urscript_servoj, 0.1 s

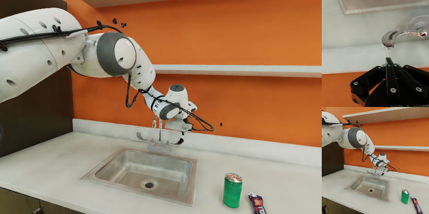R joints -17 54 -1 -77 29 164 -40, 826 -269 232, 58 -5 -81, 10 100 1, 0. Camera -90 -372 538, 95 26 -16, 27 -96 3
servoj([-0.2985, 0.9383, -0.0144, -1.3398, 0.5083, 2.8708, -0.6898])
rq_move(255)

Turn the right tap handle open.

servoj([-0.3038, 1.0397, -0.0113, -1.2569, 0.5084, 2.8882, -0.6947])
